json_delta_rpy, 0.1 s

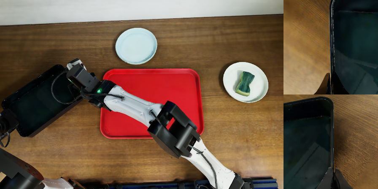R 402 269 100, 51 54 -67, 59 -79 -20, 3. L 262 493 92, 42 9 -91, 60 -78 20, 3. Camera 21 21 916, 37 0 -93, -4 -100 -2

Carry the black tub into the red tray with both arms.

{"right": {"position": {"x": 0.0, "y": -0.1, "z": -0.7}, "grip": 0.00}, "left": {"position": {"x": -0.1, "y": -0.5, "z": -0.5}, "rotation": {"roll": 0.1, "pitch": 0.2, "yaw": 0.0}, "grip": 0.00}}
